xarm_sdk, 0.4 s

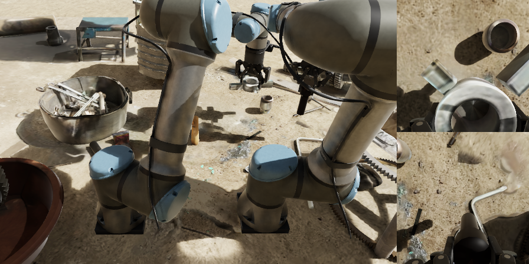R 358 -405 232, 0 0 -100, -50 -87 0, 40. L 524 -240 152, 0 -1 -100, -54 -84 1, 74. Camera -561 1 764, 79 -2 -62, -1 -100 1
right.set_servo_cartesian([358.3, -405.3, 231.6, 179.9, 0.1, -30.1])
right.set_gripper_position(391)
left.set_servo_cartesian([523.8, -239.6, 152.4, 179.6, -0.1, -32.5])
left.set_gripper_position(721)

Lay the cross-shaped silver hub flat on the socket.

right.set_servo_cartesian([358.2, -405.3, 231.4, 179.9, 0.1, -30.1])
right.set_gripper_position(182)
left.set_servo_cartesian([537.1, -309.6, 163.4, 179.9, 0.2, -30.1])
left.set_gripper_position(519)
